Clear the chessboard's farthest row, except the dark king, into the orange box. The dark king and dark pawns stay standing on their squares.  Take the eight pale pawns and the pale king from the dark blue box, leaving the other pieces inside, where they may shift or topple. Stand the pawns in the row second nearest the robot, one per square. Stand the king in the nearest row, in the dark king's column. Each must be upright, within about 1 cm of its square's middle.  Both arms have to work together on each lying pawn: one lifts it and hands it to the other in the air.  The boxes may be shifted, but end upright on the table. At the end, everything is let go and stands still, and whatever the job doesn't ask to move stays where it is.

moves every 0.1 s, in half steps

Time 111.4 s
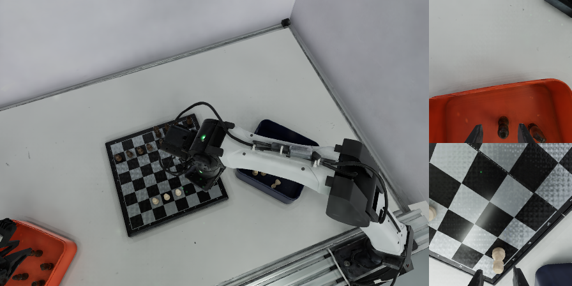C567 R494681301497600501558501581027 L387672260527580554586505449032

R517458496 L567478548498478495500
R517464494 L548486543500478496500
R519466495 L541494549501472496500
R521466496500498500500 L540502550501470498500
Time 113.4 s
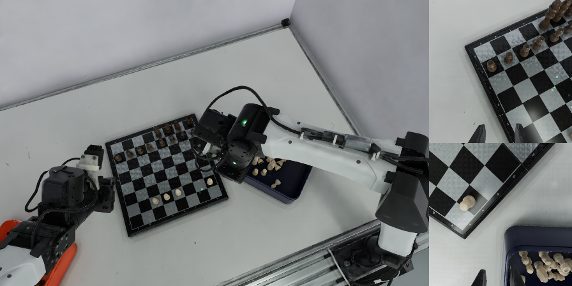C567 R512672304497600502546500589022 L431670299506575566599503487026

R535496503500490506500 L536490560510474502500
R531494504501490507500 L536492555508474501500
R527498502501488509500 L532492556507472503500
R539506500500488506500 L542492568507470503500
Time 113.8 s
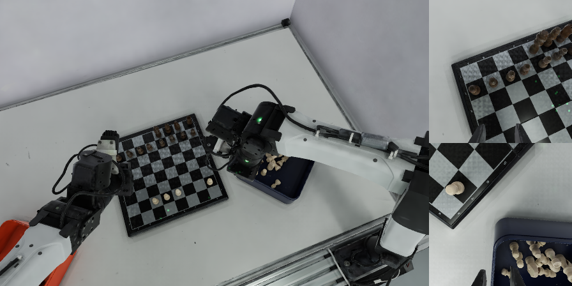C567 R517672305496600502542499591022 L440669308501573568600502496026

R530502499500490506500 L531496551507474503500
R525500501499490508500 L533498546505474504500
R524502499499490508500 L531500547505472504500
R531508497500490506500 L541496564505468504500
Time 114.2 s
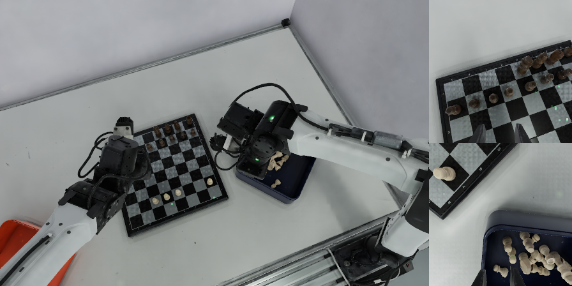C567 R522673306495600503538499592022 L448669317496571570600502504026

R525504497500492506500 L532498545505474504500
R522504498500492506500 L531502540502474505500
R520506499499492508500 L527504541502472505500
R524510499500492506500 L528500550504472506500
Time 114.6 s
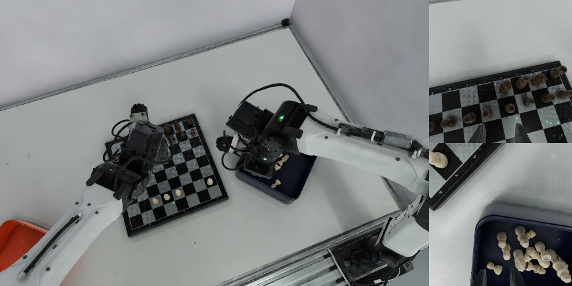C567 R526674307494600503535499593022 L456668325491570571599500512026

R523514496498492506500 L530506544504474506500
R517512496500492506500 L520510530501476507500
R513514494499492508500 L513508527501478507500
R511510494497494507500 L500506515501482507500
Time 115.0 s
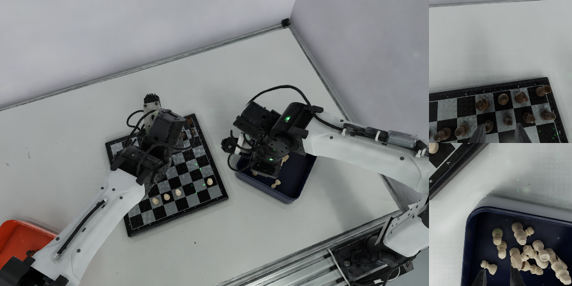C567 R529676308493600503532499595022 L463669332487569571598499519026

R507510494498496506500 L496506511501484509500
R502512494498498506500 L494508509501484509500
R503516493 L500504515501486507500
R506518491 L502508512501488507500
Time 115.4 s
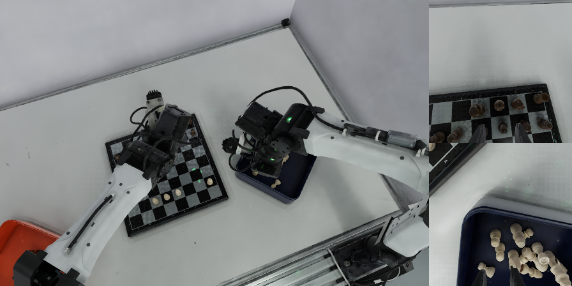C567 R529677308492600504531499595022 L464669334484569571597499523026

R504518491 L497512507501488509500
R504518491 L493514508501490509500
R504520491 L492516510501490507500
R504520491 L492514510501490507500
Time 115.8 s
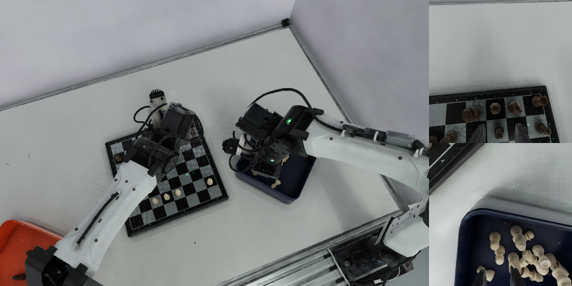C567 R529678308492600504531499595022 L465671336483569570597499524026

R504518491 L491508507503492508500
R504516491 L488504504503492508500
R504514489 L487500501503492508500
R506514490 L487500501503492508500
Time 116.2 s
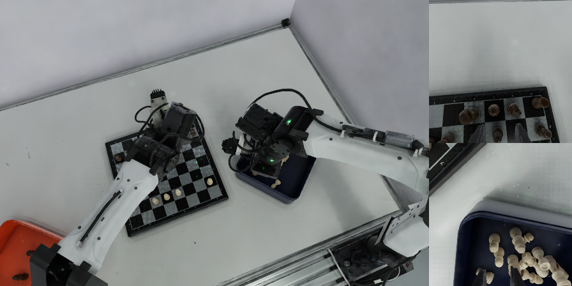C567 R528679309491599505531498595022 L465672336483569570597500525026

R507514488 L487500499503492508500
R506512490 L489502500501494507500
R502506494 L494502500502496505500
L498504499
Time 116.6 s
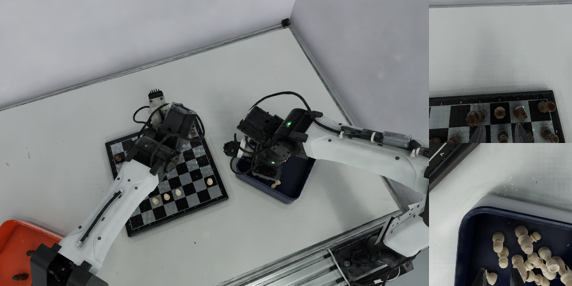C567 R529681307491600502531501595022 L464671336478568570596502527026

hold
L503504499
L502504501
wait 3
L502504501
hold
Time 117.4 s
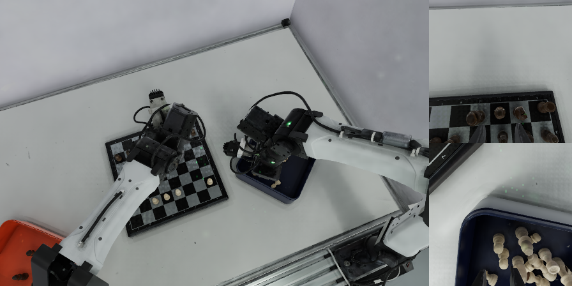C567 R529681307491600502531501595022 L464671336478567571596503528026

L500504500
L500504500
L501506498
L501506498
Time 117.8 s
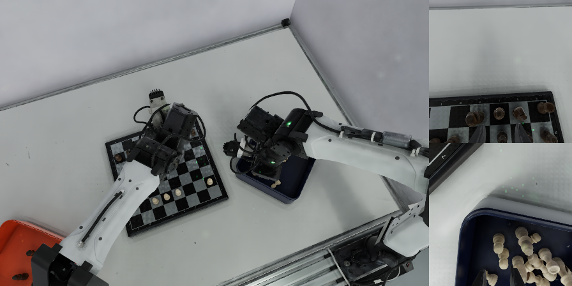C567 R529681307491600502531501595022 L464671336478567571596502528026

L501504498
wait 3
R498508499 L500510500
R498518499 L499522502
R496528500 L498534506
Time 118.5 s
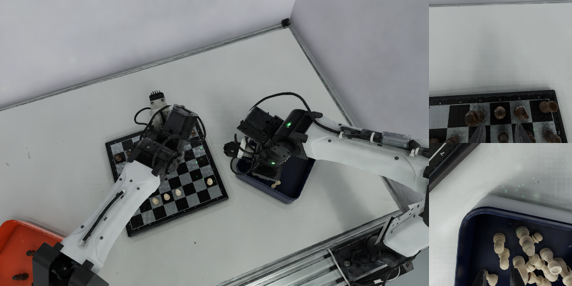C567 R530682307491600502531501595022 L464673336478567570596503528026

R490534503 L498534510
R490528504 L497524512
R488532504 L497518514499500497500
R490536503 L496512516
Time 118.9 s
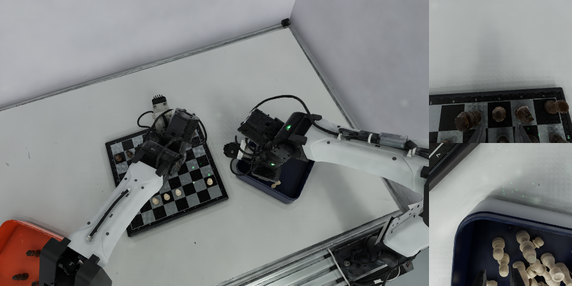C567 R529683307489599503531501595022 L464679336477568570596504527026

R493536501 L498504516
R493538501 L497496518
R493540501 L496486520
R494536500 L494480519
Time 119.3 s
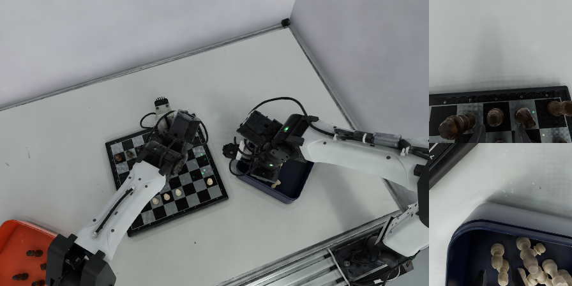C567 R528686308489599503531500595022 L465682337478569569596504527026

R496536500 L493484519
R496534499 L489488517
R496532500 L489488517
R496532499 L489488517
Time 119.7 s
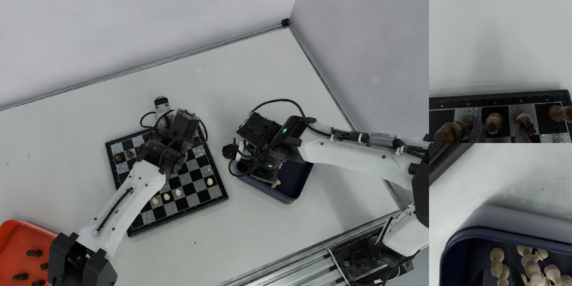C567 R528687308489599503531500595022 L464683339478568569596503528026

R498530499 L492484514
R498526499 L493480512
R499524497 L494480510
R499524497 L492480510
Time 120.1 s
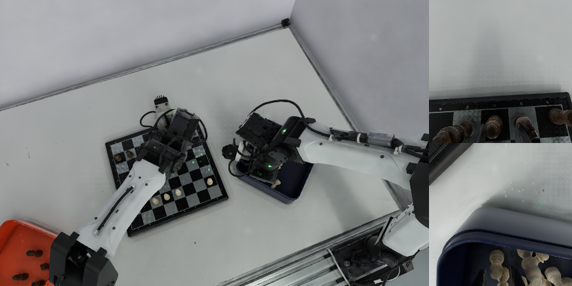C567 R528688308489599503531500595022 L464683339478568570596503528026

R499524497 L492482510
R498522499 L493486508
R500512500 L494490504
hold
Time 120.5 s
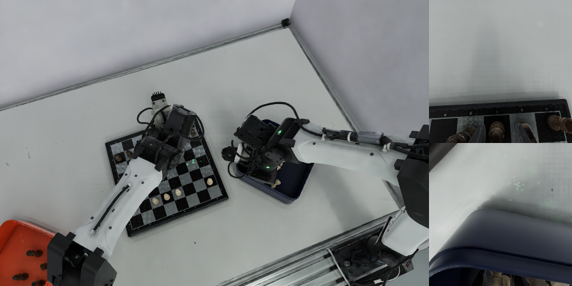C567 R528691308491600502531501595022 L463681341479568570596502528026

hold
hold
hold
hold
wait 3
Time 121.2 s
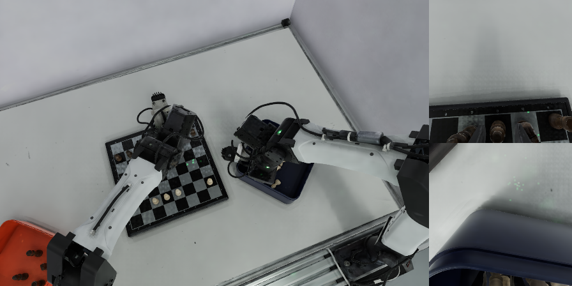C567 R528691308491600502532501595022 L463681340479568570596502527026

hold
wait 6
R498498499500500500478 L500500500502500501474
R498498499500500500478 L500500500502500501474
R498498499500500500490 L500500500502500501487
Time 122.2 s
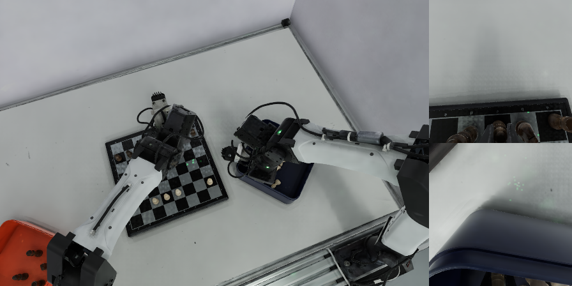C567 R528691308491600502532501595010 L463681340479568570596502527011

R498498499500500500491 L498500499500498500490
R498498499500500500491 L498502499499498502490
L496502499499498502490
R498494499 L497496497
R498490499 L495492496
R498484499 L494478489
R497476501 L491464484
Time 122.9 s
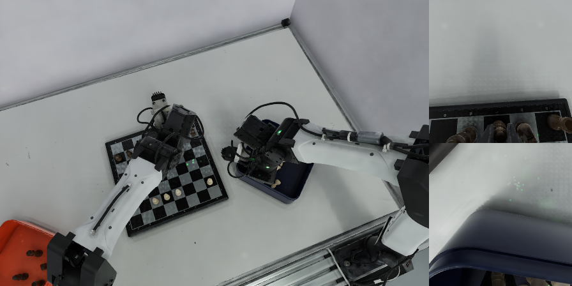C567 R528691308491600502532501595010 L463681340479568570596502527011

R497464503 L490442472
R497456503 L489416463
R497444503 L477400454
R497436501 L472390450505500498490
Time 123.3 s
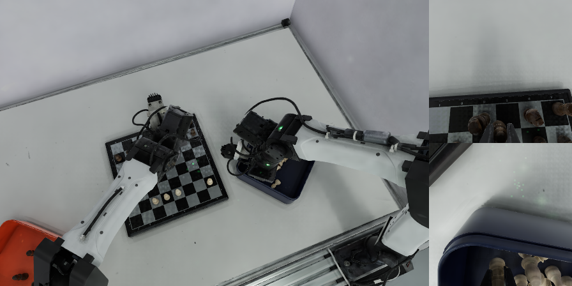C567 R528686308491600502532501595010 L460676335478570568596505527011

R500434500 L458402442507500499490
R501436498 L447414444510500497490
R504450495 L457436461510502496490
R500458494 L451450467510502496490
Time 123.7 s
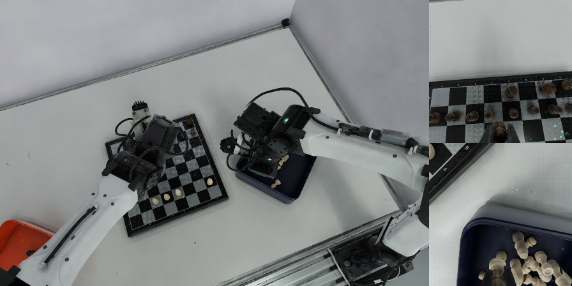C567 R527679308490599502532501595010 L454667324477570568596506527011

R497464492 L441460470511502494490
R490462494 L433468458509504495490
R483464493 L431464457509504495490
R481468493 L436456461512506492490
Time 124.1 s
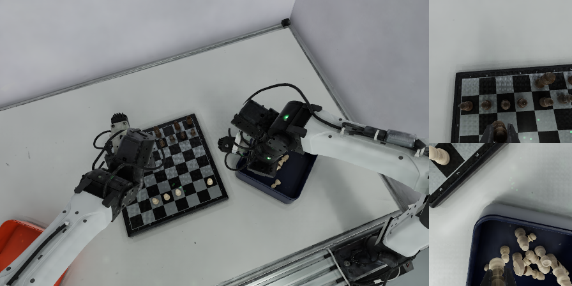C567 R525674307490599502532501595010 L442667316476571567596507527011

R481474493 L438458462514506493490
R487484495 L455466473511506494490
R483490493 L455470473510508496490
R478498491 L454474471509508495490
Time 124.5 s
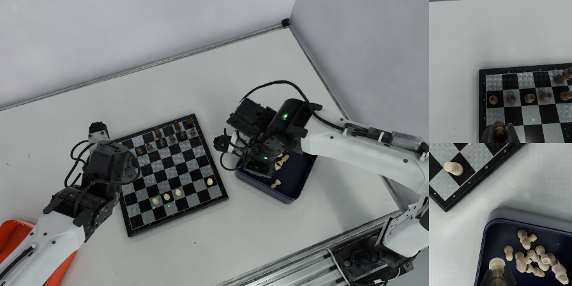C567 R522670306489599503532501595010 L433665309477569568596505526011

R470498490 L441482455507508494490
R474506494 L451476467507506494490
R474510494500504496491 L452472470509508495490
R472512495 L454474469510508496490
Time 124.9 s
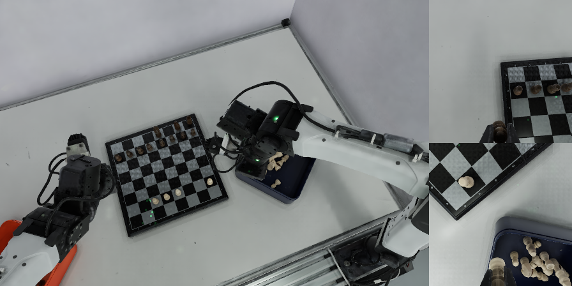C567 R517669305488599503532501595010 L423665302478569569596505526011

R464512492 L442484456506508496490
R467510496 L453484466506508496490
R465514495 L454480469508508497490
R464516494 L453484466508510497490
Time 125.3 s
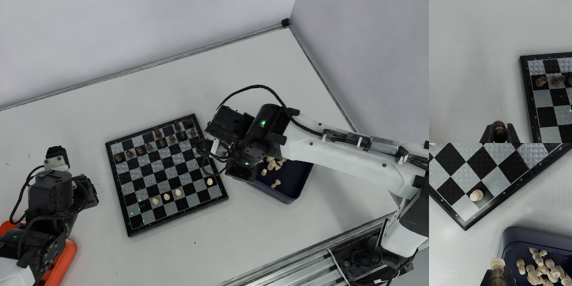C567 R512669303488599503532501595010 L414665295479569569597504525011

R454518492 L443488454506510496490
R464518492 L453486466506508496490
R464520492498504495491 L457482468508510497490
R462520492498504495491 L458486466508512497490
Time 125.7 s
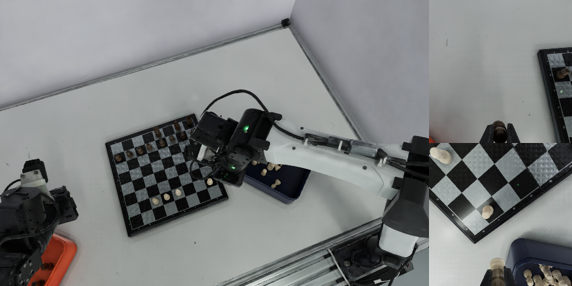C567 R505670301488599502532501595010 L404664288479569569597504525011

R452520492 L445492454505512498490
R461520491 L454490464505510498490
R465522490500504496491 L459488467505512498490
R467522491500504496491 L460490465505514498490
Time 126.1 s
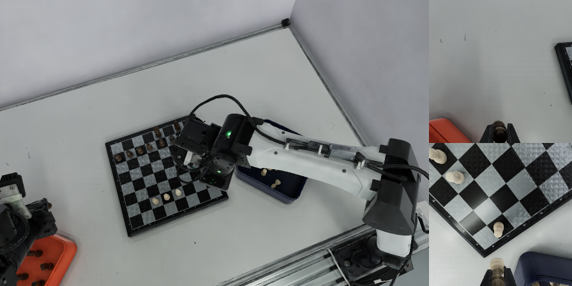C567 R498671299488599502533502595010 L394664281479569570597504525011

R457520494501504496491 L448494453505512498490
R464522494 L456492463505510498490
R466526493500504494491 L462494466505514498490
R471526493500504494491 L463498464503516497490
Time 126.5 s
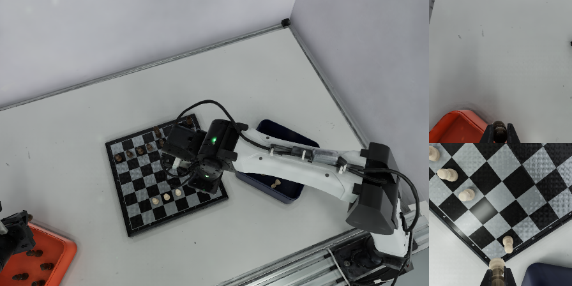C567 R491673297488599502533502594010 L384664273479568570597504525011

R464526494500504496491 L448504451503514497490
R475526497 L467500465503514497490
R474530494500502494491 L473510465503516497490
R474534496500502494491 L475520466501518496490
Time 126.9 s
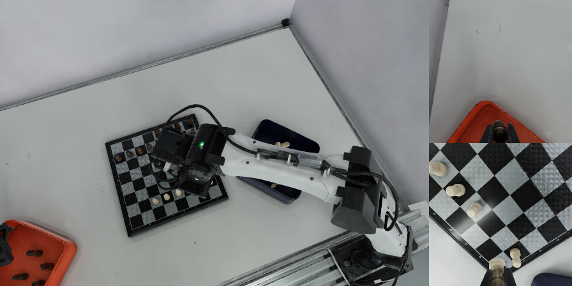C567 R486674296488599502534502594010 L375665267479568570597505525011

R472532495 L477522467501516496490
R474540494 L474532473503514497490
R483542495500502494491 L487542484505516498490
R485536500 L497542492506516496490
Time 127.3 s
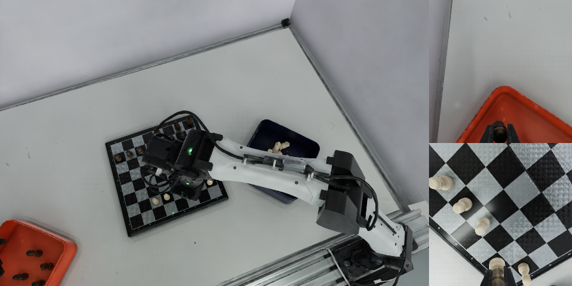C567 R482678295489599502534502594010 L369671260480570569597504523011

R490536503 L500544500506514496490
R494534504 L506532511509512499490
R494532504 L507530516511510500490
R494534504 L508528512509508499490
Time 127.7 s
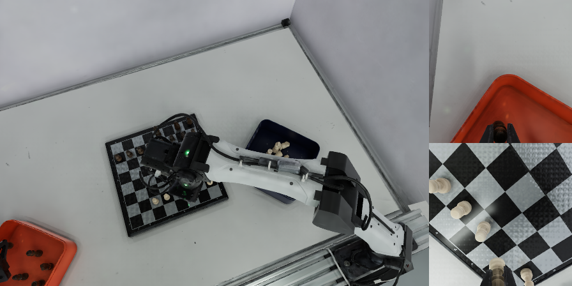C567 R481680295489599502535502594010 L369678259482570569598504521011

R494536504 L506516513509508499490
R497540503 L505510515509508499490
R501544503 L506510513509508499490
R501546503 L509514510508508497490
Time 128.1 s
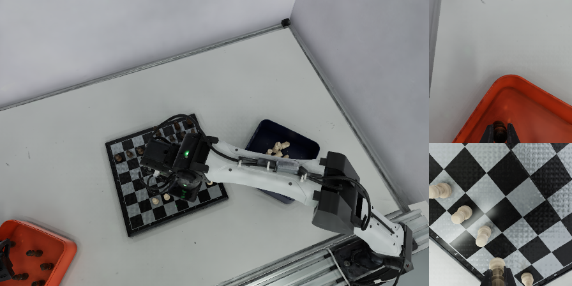C567 R480681295488599502535502594010 L368680260481569570598505521011

R503546503 L510518506506508496490
R501544503 L510516508506506496490
R503542503 L508512507506506496490
R503540503 L508506507506506496490
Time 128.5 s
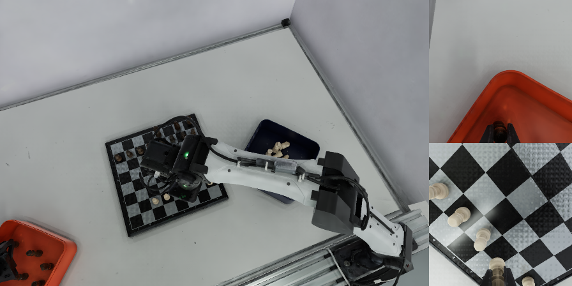C567 R480682295488599502535502594010 L368683260482569570598505521011

R503536503 L508502507506506496490
R503536503 L509500506506506496490
R504534501 L511502504506506496490
R504534501 L511502504504506495490
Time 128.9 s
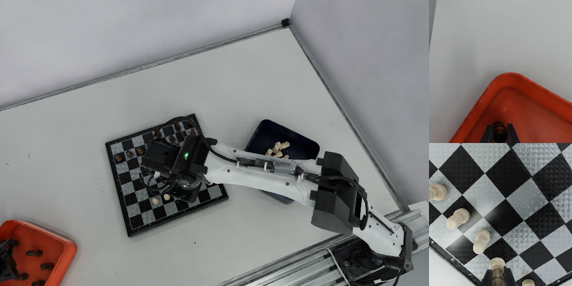C567 R480683295488599502535502594010 L368683261482568571598504520011

R504532501 L509502504504506495490
R504520501 L506500502
R501506503
R499496502
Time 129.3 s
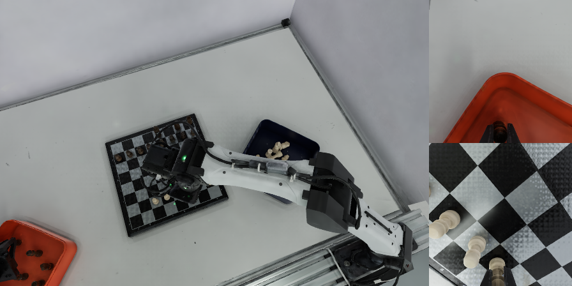C567 R481687295491600503535501594010 L369683261485567573598502518011

R498494499
R500494500
R500494500
R500494500
R500494500
R500494500
R500494500
R500494500
R500494500
R500494500
R500494500
R500494500
R500494500
R500496500
R500494500
R500496500
R500496500499500502519 L498500499499498502519
R500494500499500502519 L498500499499498502519
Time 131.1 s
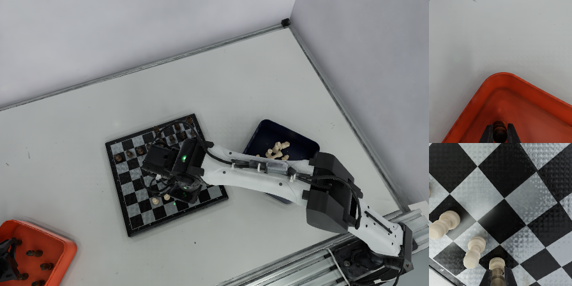C567 R481687295491600503535501594019 L370683261486567573598502518020

R500496500499500502517 L498500499500498500517
R500496500
R500496500
R500496500
R500496500
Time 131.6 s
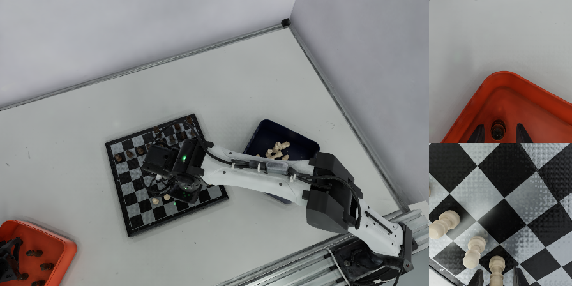C567 R481687295491600503535501594028 L369683261485567572598502518028

R500488500 L500494500
R497480501 L500490500
R500464500 L501478496
R502450501 L503468493
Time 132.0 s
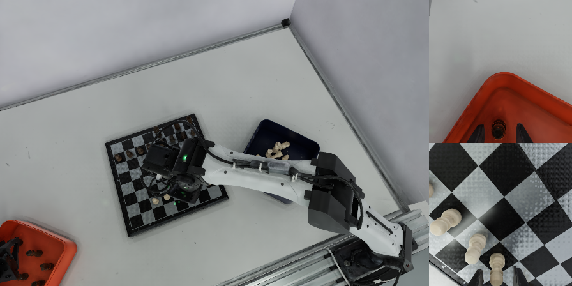C567 R481686295491600503535501594028 L370682261485567573598503518028

R504434501501502503500 L504454489
R507422503501504503500 L507444488
R521430506499520502500 L520446499
R531442508500536500500 L529446514497502497500
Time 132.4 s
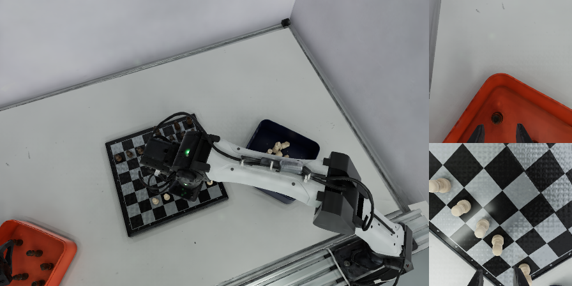C567 R482677295489599503538501593028 L371675259484566573598504518028

R543462511498550499500 L549458533
R553478513497556497500 L564468545495504496500
R554494517498558495500 L571478554
R547498523501556496500 L565480558497498497500
